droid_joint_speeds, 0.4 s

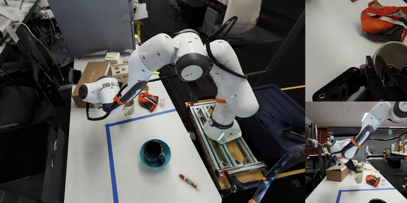R joints -5 36 -9 -96 -30 107 -55, 539 -260 158, -45 -47 -76, -81 58 11, 9. Camera 469 434 899, -11 -66 -74, -99 17 0

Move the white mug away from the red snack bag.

[0.25, 0.07, 0.14, 0.14, 0.25, -0.31, 0.47, 1.00]
